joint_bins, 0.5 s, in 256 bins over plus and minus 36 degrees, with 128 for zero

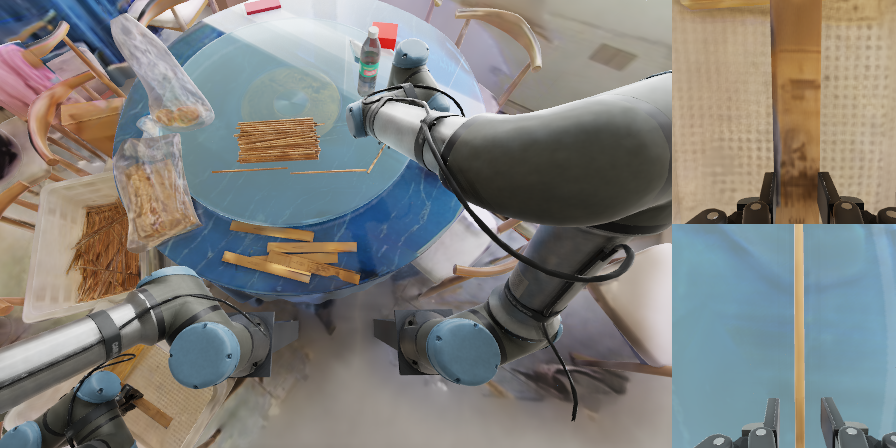R joints -71 -117 -100 -53 91 49, 615 -179 49, 1 -1 -100, -51 -86 0, 30. L joints 42 -133 -135 -1 92 70, -178 635 -173, -1 0 -100, 88 -47 -1, 30. Camera 69 -10 763, 34 0 -94, -1 -100 -1

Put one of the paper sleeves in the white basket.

128 128 128 128 128 128 47 130 73 147 164 128 130 0
